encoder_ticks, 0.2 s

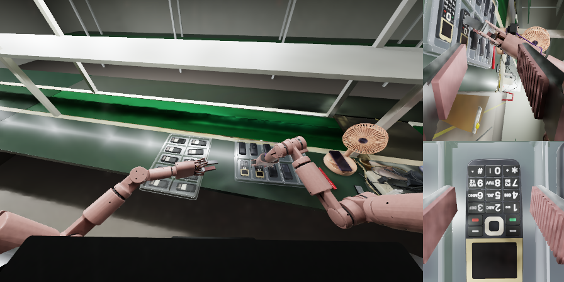R joints -68 89 87 -82 1 79 24, 570 -277 37, 42 -5 -91, -10 -99 1, 55. L joints -91 -104 114 -95 -51 38 -31, 477 -2 169, 36 -90 -25, 9 -24 97, 38. Torso joints 135. Base. Camera 63 -2 761, 70 2 -71, 2 -100 -1
1269,3058,3040,1111,2054,2943,2323,55,1013,865,3341,965,1467,2476,1692,38,135,0,0,2048

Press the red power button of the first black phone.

1278,3071,3031,1091,2037,2972,2334,55,1013,865,3341,965,1467,2476,1692,40,135,0,0,2048
